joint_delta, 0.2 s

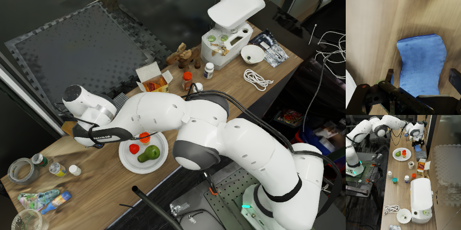R joints 37 56 0 -71 -1 125 101, 603 450 22, -1 0 -100, 90 44 -1, 83. Camera 55 379 1046, 40 -23 -89, -50 -87 -1

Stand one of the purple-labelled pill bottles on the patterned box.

R492447502453497495479499
